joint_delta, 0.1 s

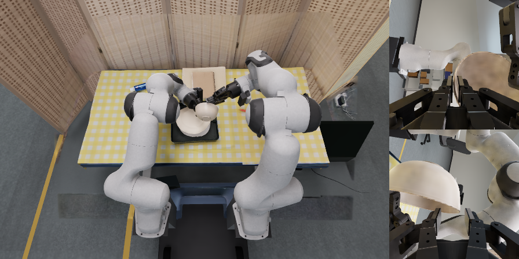R joints 7 18 -11 -118 66 72 74, 439 -34 313, -44 89 -10, -18 2 98, 34. L joints -12 52 7 -88 -60 51 5, 425 -18 207, -79 -59 17, 21 -1 98, 7. Camera -198 3 1233, 46 3 -89, 2 -100 -2

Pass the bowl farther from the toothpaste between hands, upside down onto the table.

R505487505478514511494501 L500500500500500500500493
